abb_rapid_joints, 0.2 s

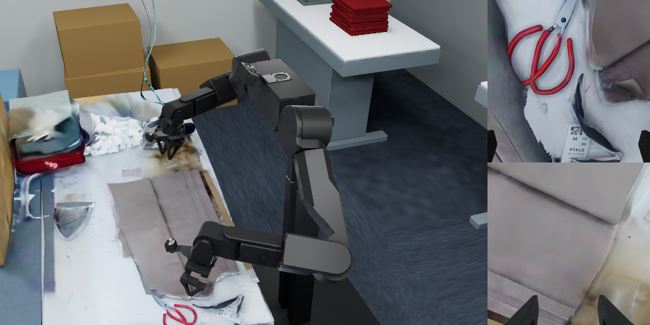R joints 7 55 9 -119 -49 -3 80, 405 -339 129, 22 7 -97, 41 -91 3, 42. L joints 12 -51 -20 108 54 -8 -84, 470 309 137, 20 -14 -97, -57 -82 0, 99. Torso joints 40. Base. Camera 692 1309 1219, -28 -78 -56, -94 34 0
T_ROB_R: MoveAbsJ [7.2,54.7,8.7,-118.5,-49.4,-3.4,80.0], vmax, fine, tool0;
T_ROB_R: g_MoveTo 41.5;
T_ROB_L: MoveAbsJ [11.8,-50.9,-19.6,108.2,53.6,-8.0,-83.7], vmax, fine, tool0;
T_ROB_L: g_MoveTo 99.3;
Set_torso [40.0];
Set_base [0.0,0.0,0.0];

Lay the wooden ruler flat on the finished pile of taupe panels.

T_ROB_R: MoveAbsJ [7.2,56.1,13.0,-121.0,-47.7,-0.1,79.9], vmax, fine, tool0;
T_ROB_R: g_MoveTo 40.5;
Set_base [-0.1,-0.3,0.0];
